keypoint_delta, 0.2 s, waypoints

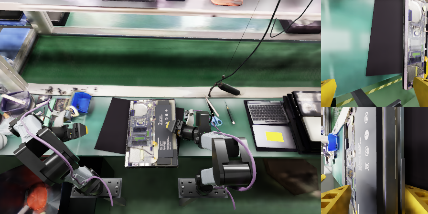R 76 868 396, -73 54 42, 60 80 0, 61. L -345 801 336, 53 77 34, 82 -57 0, 92. Camera 913, 2 86 51, 100 -2 0

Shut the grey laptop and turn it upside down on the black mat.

R549482494490490512534533497 L499500500506495499500502500
